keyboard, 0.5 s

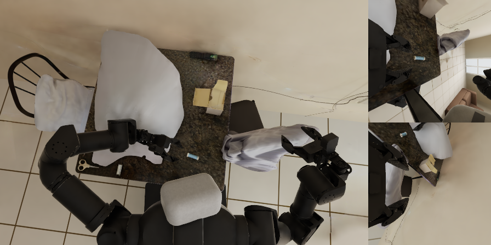R 451 1037 240, -32 59 74, 92 3 38, 92. L -24 1209 166, 68 70 -22, -30 0 -96, 51. Camera 1278, 0 97 26, 100 0 0

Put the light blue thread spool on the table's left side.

L> d19 f4 w5 e1 j1 x1
